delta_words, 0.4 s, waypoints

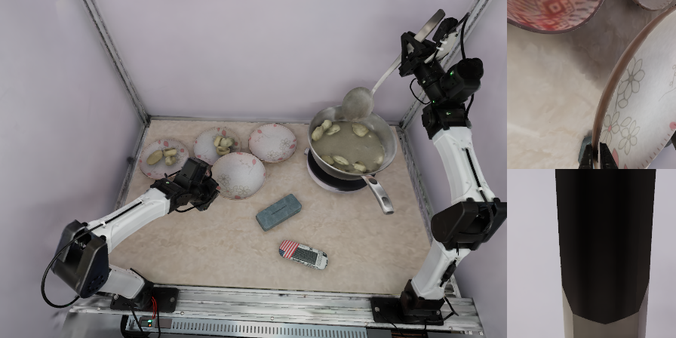R 393 436 685, -36 -31 88, 91 6 40, 9. L -137 842 454, 38 82 43, 53 -57 62, 3. Camera 965, -1 84 54, 100 1 0

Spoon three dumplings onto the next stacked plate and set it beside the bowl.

R right 0 tipaway 0 close 9 L left 80 up 16 near 118 tipaway 4 cw 14 tipright 1 close 3
